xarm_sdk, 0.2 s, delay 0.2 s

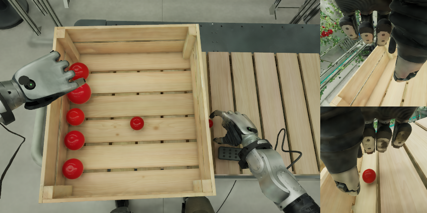R 249 -212 341, 3 43 -90, -100 9 1, 53, tips -10 -71 137, -12 -143 139, 3 -89 86, 15 -87 85, 32 -94 83. L 344 119 519, 24 -3 -97, 40 -91 13, 41, tips -2 75 135, -2 131 137, 9 87 86, 22 90 85, 38 96 78. Camera 138 -24 986, 29 -7 -95, -15 -99 3
right.set_servo_cartesian([248.8, -211.7, 340.6, 179.3, 25.5, -95.8])
right.set_gripper_position(486)
right.move_thumb(-10.1, -71.4, 136.6)
right.move_index(-12.4, -143.0, 138.6)
right.move_middle(2.9, -88.6, 86.2)
right.move_ring(15.4, -87.5, 85.2)
right.move_little(32.4, -93.9, 83.1)
left.set_servo_cartesian([344.3, 118.9, 519.4, 172.5, -11.9, 25.2])
left.set_gripper_position(377)
left.move_thumb(-2.0, 74.6, 135.0)
left.move_index(-2.1, 130.9, 137.1)
left.move_middle(8.6, 87.4, 86.1)
left.move_ring(22.2, 90.2, 84.7)
left.move_little(37.5, 95.9, 78.0)

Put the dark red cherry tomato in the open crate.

right.set_servo_cartesian([267.2, -208.2, 313.6, 179.0, 25.3, -96.0])
right.set_gripper_position(423)
right.move_thumb(-9.8, -72.0, 136.5)
right.move_index(-11.9, -140.8, 138.9)
right.move_middle(2.9, -88.6, 86.1)
left.set_servo_cartesian([344.2, 118.6, 519.5, 172.5, -11.9, 25.2])
left.set_gripper_position(407)
left.move_index(-2.0, 130.4, 137.1)
